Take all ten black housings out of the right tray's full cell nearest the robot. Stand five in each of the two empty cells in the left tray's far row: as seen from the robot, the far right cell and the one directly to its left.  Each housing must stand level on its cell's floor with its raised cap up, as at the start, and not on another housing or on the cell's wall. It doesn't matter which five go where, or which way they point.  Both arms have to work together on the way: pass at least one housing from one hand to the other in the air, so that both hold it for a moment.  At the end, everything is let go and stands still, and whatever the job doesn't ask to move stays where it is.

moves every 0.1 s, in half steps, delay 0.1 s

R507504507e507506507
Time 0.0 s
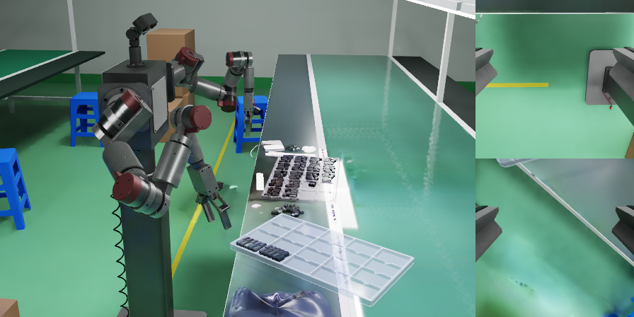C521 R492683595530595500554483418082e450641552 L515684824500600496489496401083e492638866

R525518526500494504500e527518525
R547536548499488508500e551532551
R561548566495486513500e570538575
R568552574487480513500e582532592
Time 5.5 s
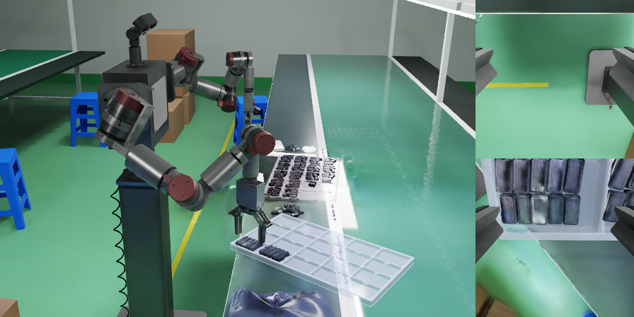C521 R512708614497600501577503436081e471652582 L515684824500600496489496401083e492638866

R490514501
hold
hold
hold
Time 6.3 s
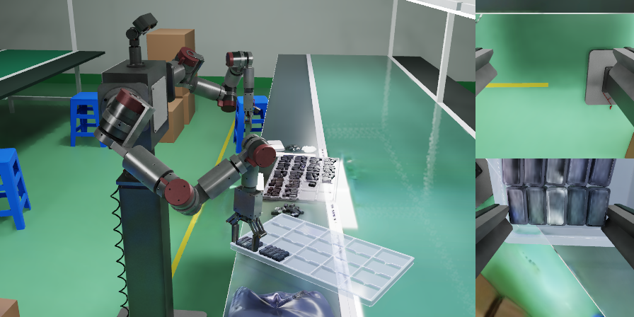C521 R510712615494600504576507436069e468654581 L515684824500600496489496401083e492638866

R500500500500500500494
R500500500500500500494
R500496500500500500504
R500494500
R500484500
R500474498
R502470500
R502470500
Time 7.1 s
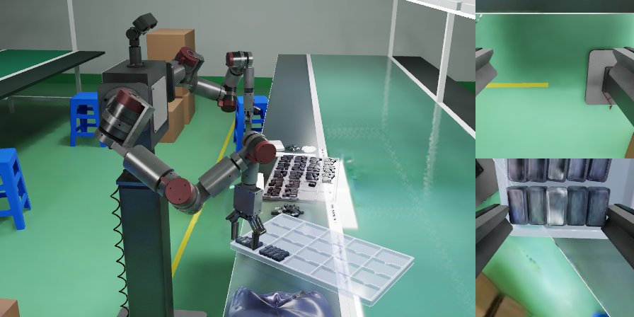C521 R509709614493600504576508436069e469653581 L515684824500600496489496401083e492638866

R502472500
R502484500e507486491
R502496500e503490490
hold
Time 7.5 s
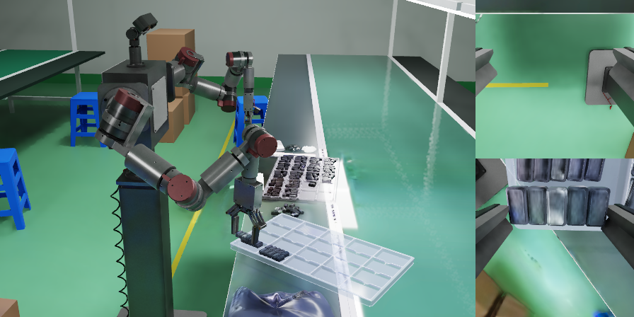C521 R510704614493600504576508436069e471651581 L515684824500600496489496401083e492638866

hold
hold
R505500506500496498500e500500500
R518500516503488492500e502500500
R535502533509474487500e502498500
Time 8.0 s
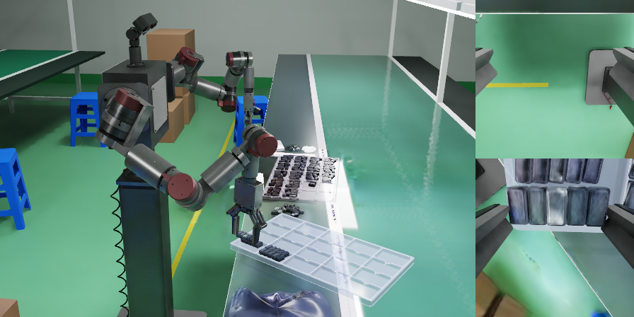C521 R511704615495600505578507438069e471650580 L515684824500600496489496401083e492638866

R551502545512462481500e502496498
R562498560514456477500e504496498
R568494572515450472500e504494500
R571488581515446468500e504494498
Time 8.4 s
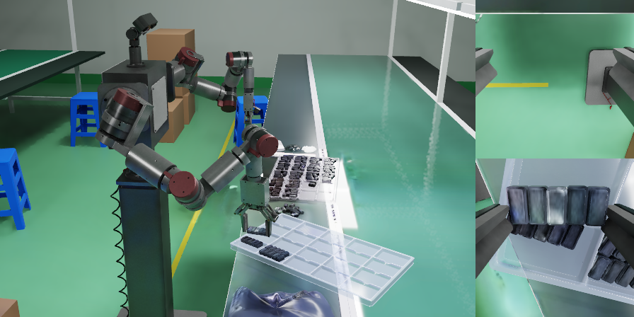C521 R522704626508599514593498464069e472649580 L515684824500600496489496401083e492638866

R567482586514444464500e504494498
R565474588514446462500e504494496
R559470585513450465500e504494498
R552468579511454465500e506494499
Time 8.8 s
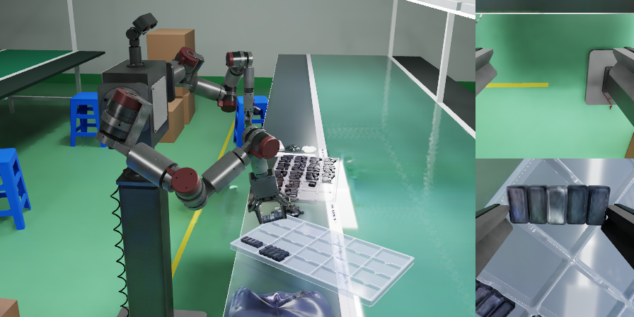C521 R536700645524592531597474503069e473648579 L515684824500600496489496401083e492638866

R543468570509462467500e504494498
R532472557507470473500e504494498
R524476542504476479500e504496500
R515486525503486488500e504496502
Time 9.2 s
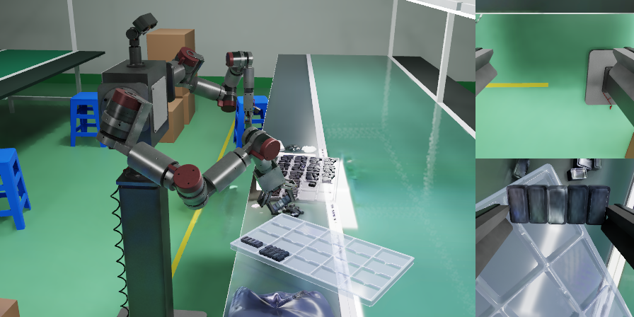C521 R544693658533584543584453526069e473648579 L515684824500600496489496401083e492638866

R505494510e502498500
hold
hold
hold
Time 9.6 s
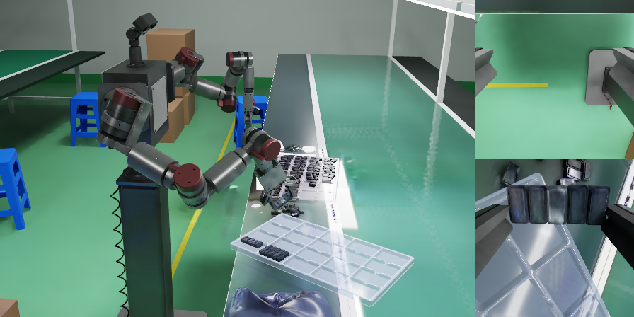C521 R545692660534582546581450529069e473647578 L515684824500600496489496401083e492638866

hold
L504502496e502500498
L516506482500498496500e505500491
L534514462497494494500e512502483
L552520442497492490500e517502472
L569524427496492484500e524502461
L586528413496494480500e527500453
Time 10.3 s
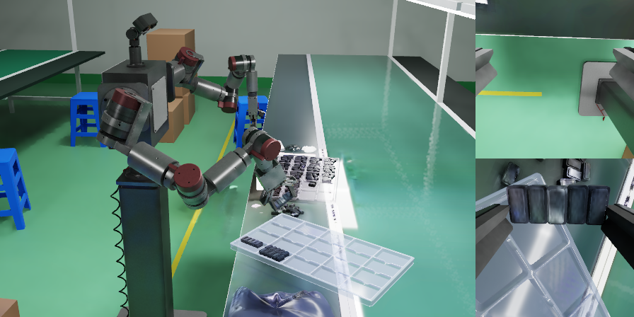C521 R545692660534582546581450529069e473647578 L523687816506600495494495400083e495638862

L598530400497496474500e531498445
L611526388499498468500e532496436
L620518377498502462500e533496428
L625506363498510456500e530494423
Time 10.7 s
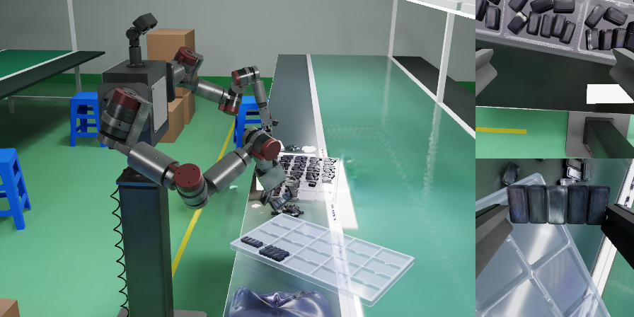C521 R545692660534582546581450529069e473647578 L545693795526596494496494400083e500637850

L623494347499518450500e528490419
L613478330499526446500e526488415
L594460314498536444500e519486412
L568448298500544442500e515486412
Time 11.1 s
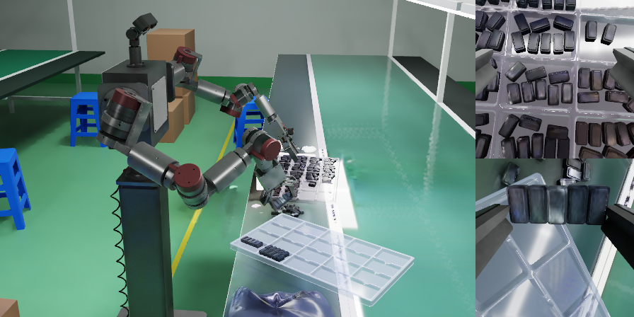C521 R545692660534582546581450529069e473647578 L570691762558580486480497402083e506636834

L534442283502550441500e509484411
L496444277504558443500e505482413
L457452277507564447500e500482420
L425466291511566453500e496482424
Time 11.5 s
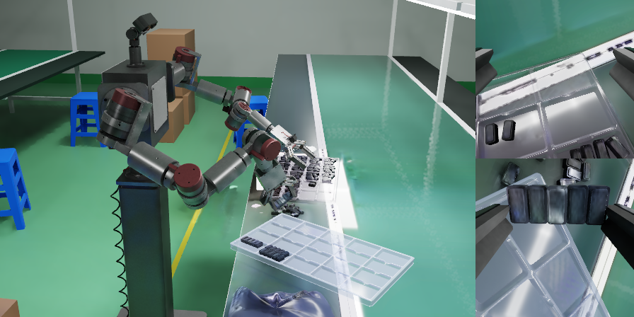C521 R545692660534582546581450529069e473647578 L576680718576552461447514416083e507632816

L399484311514566456500e493484428
L385504339516562462500e490484437
L382522369519556466500e488486443
L391528398517548472500e489488453
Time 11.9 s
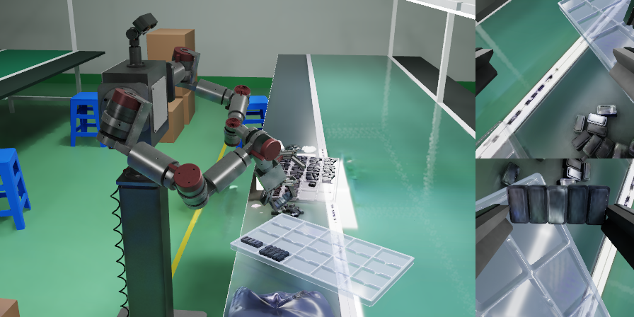C521 R545692660534582546581450529069e473647578 L555678682564536432424540449083e506629803

L406532429516540478500e490492463
L431528453513528485500e493494475
L461520474507516491500e494496484
L485508489502506496500e497498494
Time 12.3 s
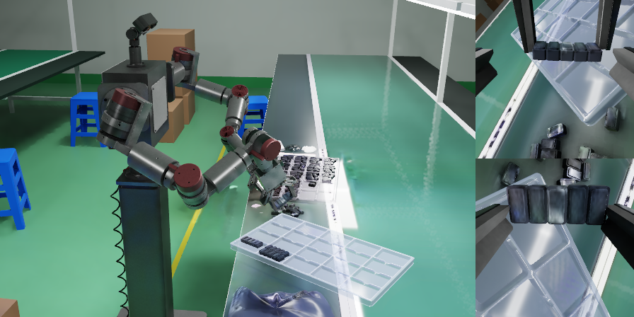C521 R545692660534582546581450529069e473647578 L539684668551536421421555474083e504628796

L496502498
hold
hold
hold
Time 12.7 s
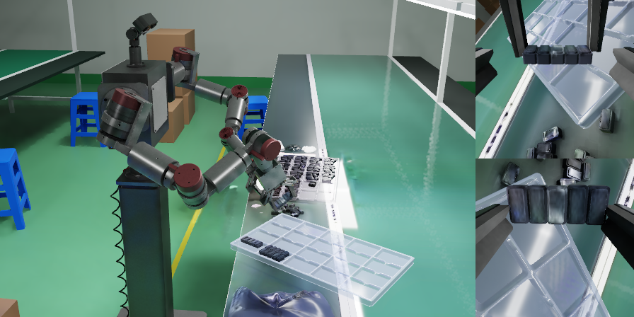C521 R545692660534582546581450529069e473647578 L538684667550535421421556475083e504628795

L503504494e498500496
L510510481e490506485
L517518466e481512472
L518522458e476516464
L512520461e474516466
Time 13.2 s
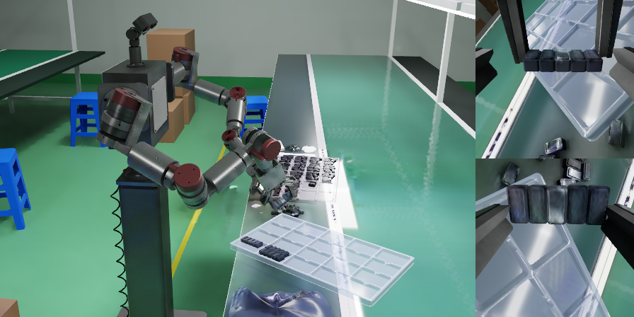C521 R545692660534582546581450529069e473647578 L542686663551534421421556474083e502629791

L505512473e484510478
L499506488e493504493
hold
hold
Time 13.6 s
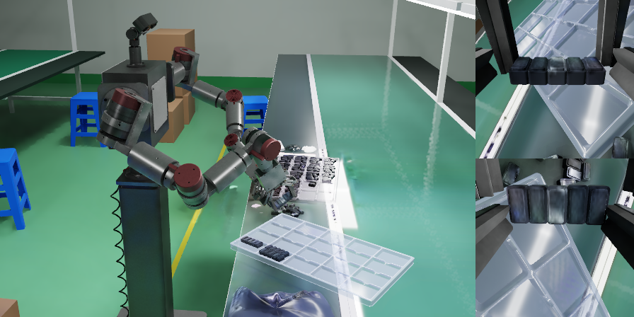C521 R545692660534582546581450529069e473647578 L543688658550535421421556475083e498631787

hold
hold
L500500500500500500481
L500500500500500500481
L500500500500500500486
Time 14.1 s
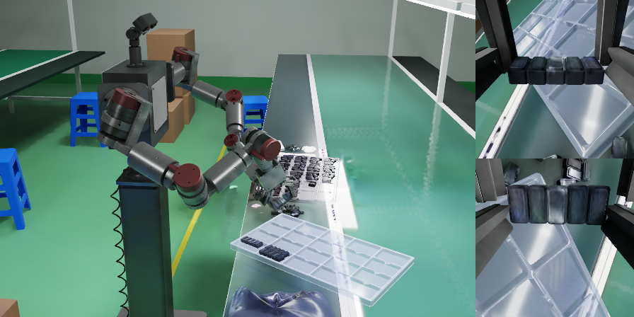C521 R545692660534582546581450529069e473647578 L543688658550535421421556475074e498631787

L502500500500500500495
L500500500500500500495
L500500500500500500495
L500500502500500500505
L500498500
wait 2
R500498500500500500514
R500496498500500500513
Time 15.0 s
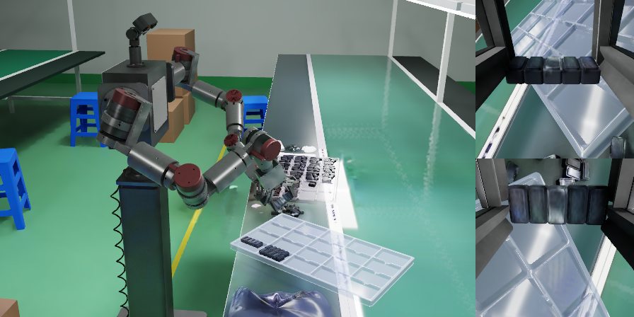C521 R545692660534582546581450529070e473647578 L543688658550535421421556475069e498631787

R499492488500500500510
R498486480e494508505
R500484476e495512509
R496482484
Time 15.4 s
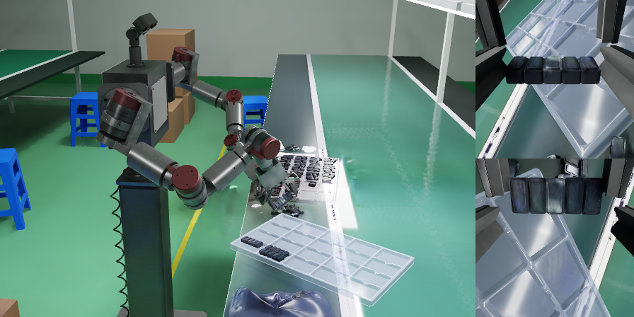C521 R545690658534582546581449529081e473647578 L543688658550535421421556475069e498631787

R497476492
R499474494
R502478496
R502488498e504506516
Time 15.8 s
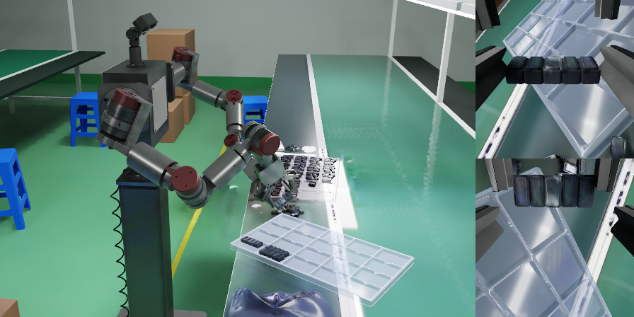C521 R544686656534582545582450529081e473647579 L543688658550535421421556475069e498631787

Re500510516
R496504502
hold
hold
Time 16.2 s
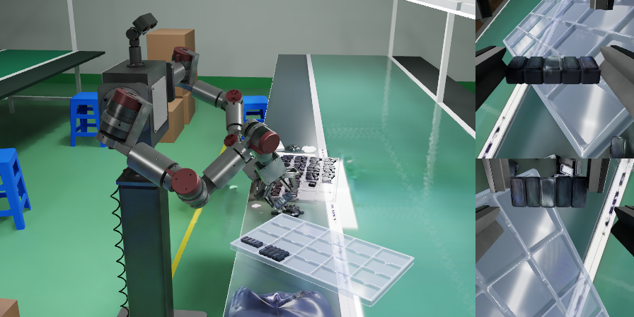C521 R544684656534582546581450529081e473648580 L543688658550535421421556475069e498631787

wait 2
R498502496498504502500e502498502
R492512485497510510500e502500504
R485526471496520519500e503502506
R478534460494530525500e501504508
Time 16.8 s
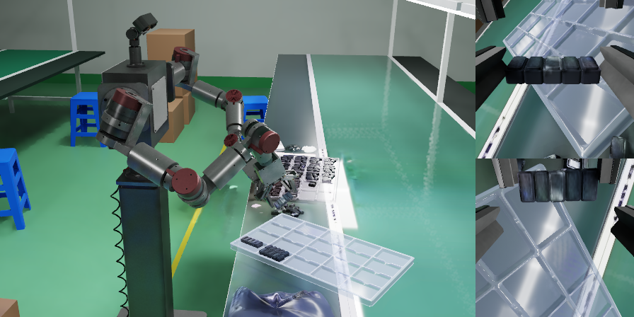C521 R543687653532585542586455525081e474648581 L543688658550535421421556475069e498631787

R469540449493536529500e501506510
R460544442491544533500e499506512
R451546437490550537500e501506514
R445542433488552537500e501506514
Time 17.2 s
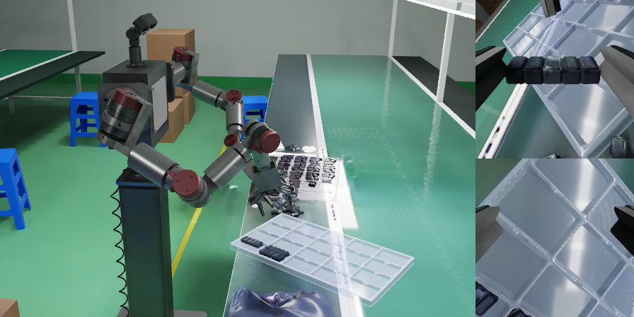C521 R536695642523593529597477498081e474649583 L543688658550535421421556475069e498631787

R441534436486554536500e501506514
R437528438485554534500e501506514
R440522444485550530500e499506512
R443516451485546526500e499506510
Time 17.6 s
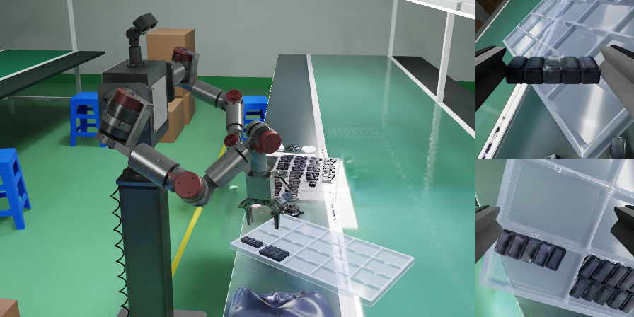C521 R524702628507599513592499460081e474650586 L543688658550535421421556475069e498631787

R450510463488540521500e501504510
R463506474491528515500e499504506
R478504484493516509500e500502504
R491502493496506504500e500500502
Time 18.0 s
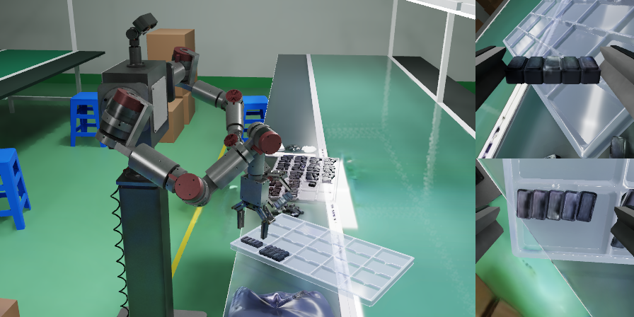C521 R515704620495600505578507438081e474651587 L543688658550535421421556475069e498631787

hold
hold
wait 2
L517498512496494504500e503504510
L559494550484474518500e509518529
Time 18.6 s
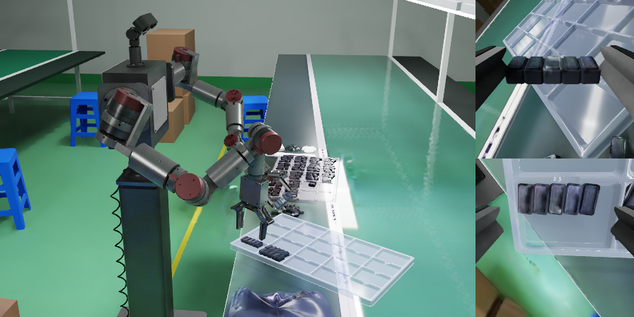C521 R515704620494600504577507436081e474651588 L543688658550535421421556475069e499632788

L616494609471448531500e512536557
L654510673464428538500e512550581
L670532732460414542500e508556596
L656550772464410540500e500554600
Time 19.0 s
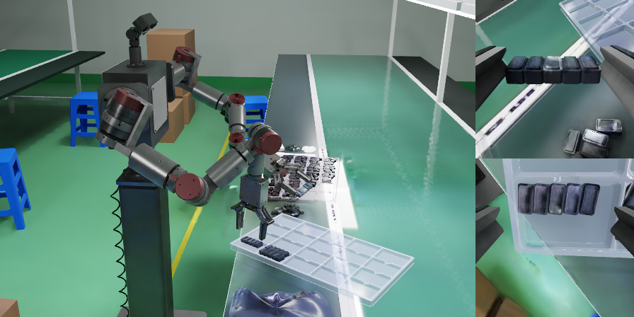C521 R515704620494600504577507436081e474651588 L568688685572532438431529434069e500638799

L620558777469416531500e494548597
L579556741478432522500e490538579
L540540657489458515500e491522551
L515518565497482506500e496510521
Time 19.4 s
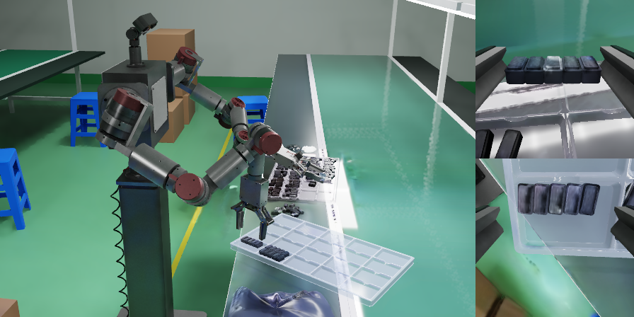C521 R515704620494600504577507436081e474651588 L590698735588540475473501404069e500647816

L503504514
hold
hold
hold
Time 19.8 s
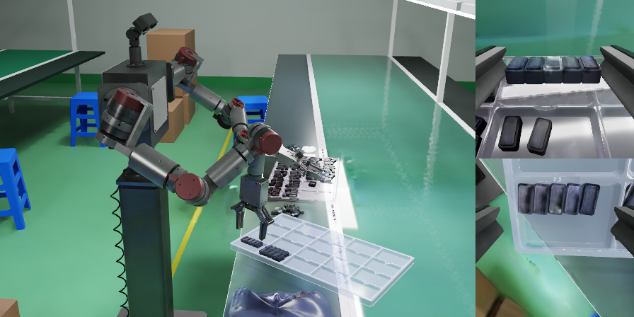C521 R515704620494600504577507436081e474651588 L591699740589541479477500403069e499648818

R500516500500504500500e492508499
R500544500500508500500e479522496
R498552500500510500500e478524496
R496530500e486514497
R496510500
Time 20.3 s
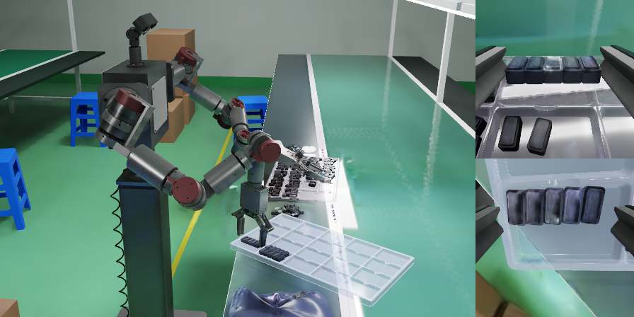C521 R515711620495600504573507432081e472654587 L591699740589541479477500403069e499648818

R500502498
hold
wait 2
R500500500 L508508501
R498502500 L518514500
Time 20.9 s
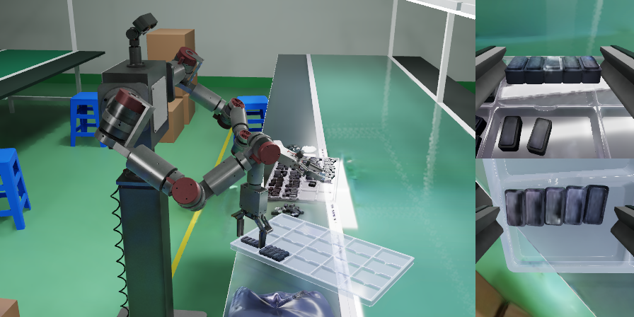C521 R515712620495600504573507432081e471654587 L591699740589541479477500403069e499648818

L522516500
R498502500 L522518498
R498502502 L522518498
L514512499
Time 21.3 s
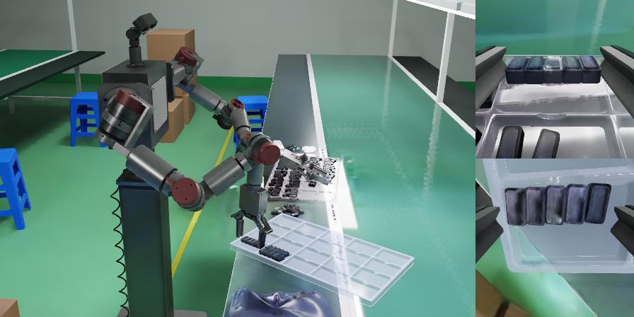C521 R514712620494600504573507432081e471654587 L595703741589541480478499402069e499648816

R498502500500498500482 L504516500
R498500500500500500482 L498526500
R500500500500500500487 L496522500
R500500498500500500494 L496516500
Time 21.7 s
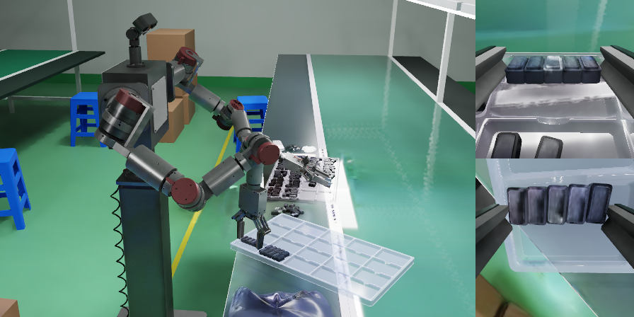C521 R514712620494600505573507432070e471654587 L597706741589541479478499402069e498649815

R500498500500500500494 L498512500
R500498500500500500494 L498510498
R500500500500500500504 L500506498
L500502498500500500514
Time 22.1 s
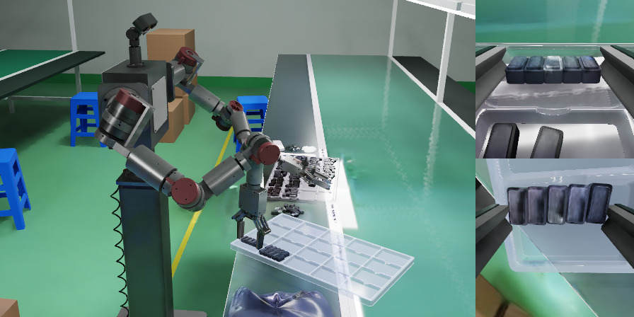C521 R514712620494600505573507432070e471654587 L597708741589541479478499403069e497649814

Re501494492 L498502500500500500508
Re501494492 L498502500500500500505
hold
hold
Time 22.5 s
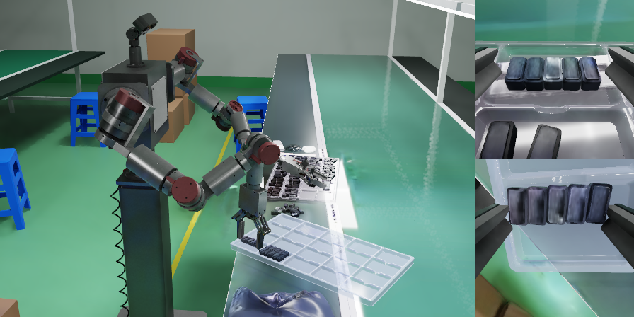C521 R514712620494600504573507432070e471654586 L597708740589541479478499403078e497650814

hold
R500498500 L502492502
R500496500 L504482502
L504480504
R500496500 L505482506
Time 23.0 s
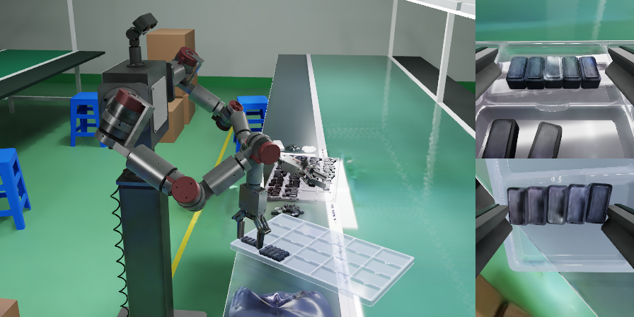C521 R514712620495600504573507432070e471654586 L596708741589541479477500403078e498649815

R500496500 L504486504
R500486500 L504482502500500500505
R500476502 L502476500500500500505
R500470502 L502474502
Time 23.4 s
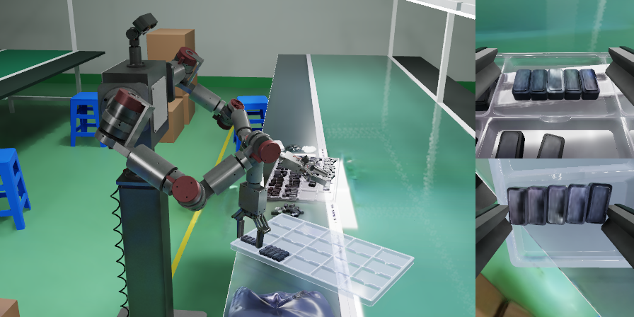C521 R514710619494600504573507432070e472653586 L597704741589541479477500403080e499648816

R500468502 L502474502
R502472500 L500476502
R502486500 L500486502
R500496500 L502496502
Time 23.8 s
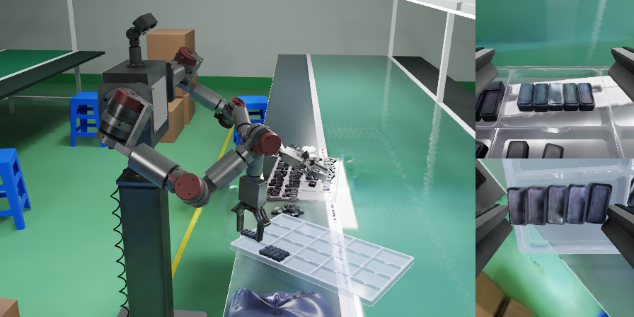C521 R514705619494600504573507432070e474651587 L597700741589541479477500403081e500646817

hold
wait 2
R504500504502496498500e500498500
R518500514503486494500e500498498
R535502527507474487500e502498496
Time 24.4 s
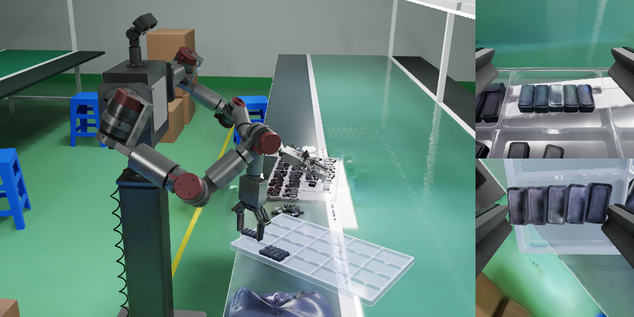C521 R515704620495600505575507435070e474650586 L597699741589541479477500403081e500646818

R548500539512462481500e499498492
R557498550514454475500e497498488
R562494560513448471500e499498488
R563488568513444467500e499496488
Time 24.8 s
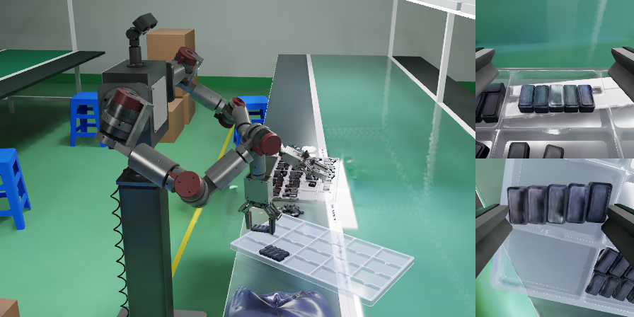C521 R525704630508599514592498461070e474650585 L597699741589541479477500403081e500646818

R562482574514442464500e497496486
R558476577513442465500e499496486
R552472573511448465500e499494488
R543468570511454465500e497496486
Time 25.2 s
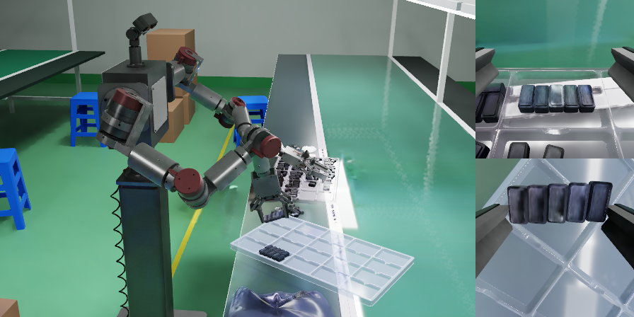C521 R537700646524592530597474502070e474649582 L597699741589541479477500403081e500646818

R534468563509460469500e497498488
R527472552507466473500e497498490
R520478538506476479500e497498492
R510486521503488488500e499498494
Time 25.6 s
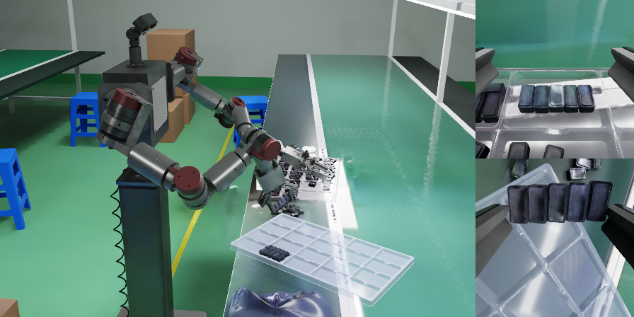C521 R544694658533584543584453526070e473649580 L597699741589541479477500403081e500646818

R503494508e500498498
hold
hold
hold
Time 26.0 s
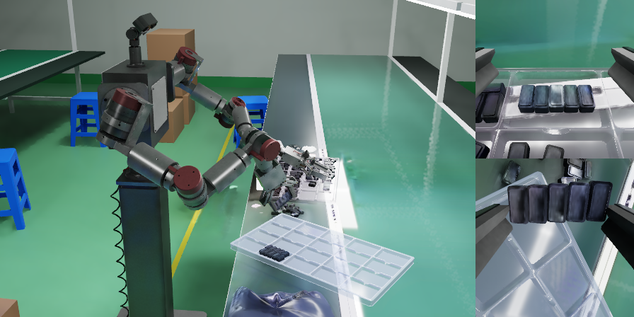C521 R545692660534582545582450529070e473649580 L597699741589541479477500403081e501645817

hold
L485484453504514496500e505492487
L437450337517548484500e512472461
L364418224533586471500e519448428
L396440309522560478500e513462448
L357450313525568471500e510454445
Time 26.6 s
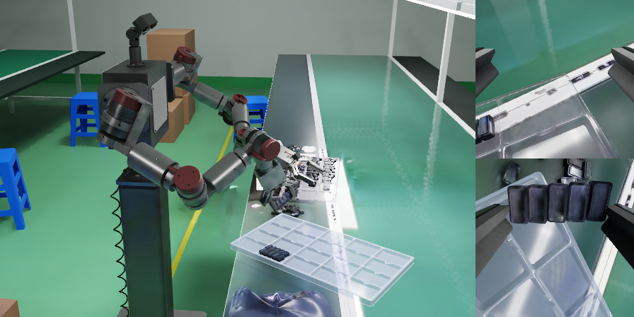C521 R545692660534582545582450529070e473648580 L581689707581535453445518419081e503640809

L283466281544594455500e509436427
L345476357527562471500e505454447
L377496414524546475500e502462460
L387510433524544475500e501466466
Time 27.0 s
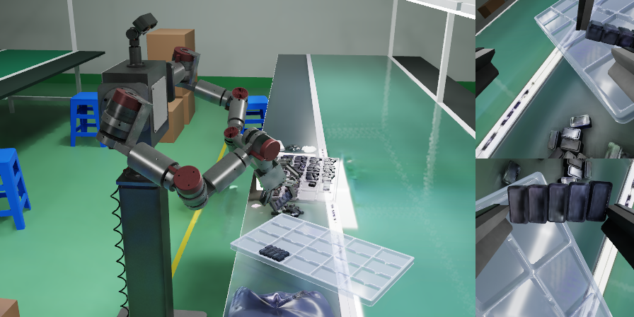C521 R545692660534582545582450529070e473648580 L549683674558534426421547460081e504631799

L432504463511524487500e500480480
L489498493502504496500
hold
hold
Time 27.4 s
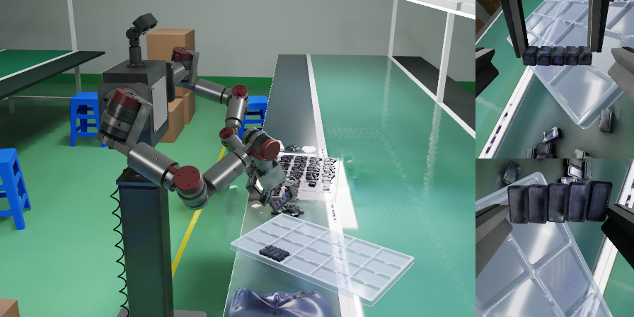C521 R545692660534582545582450529070e473648580 L538684667550535421421556475081e504627795

hold
L503504494e497500494
L510512479e490506483
L516520464e481514470
L518522458e474518464
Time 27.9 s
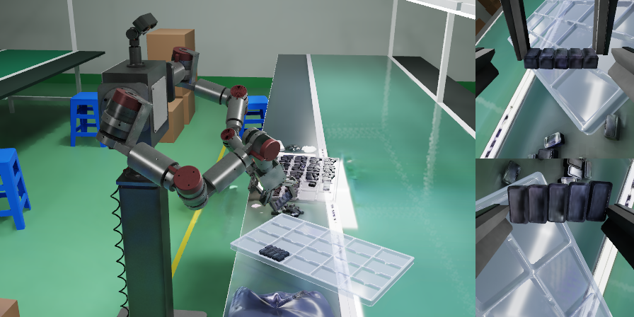C521 R545692660534582545582450529070e473648580 L540685664550535421421556475081e503628792

L514520462e474518466
L507514473e482512478
L499508488e491506491
L498502498
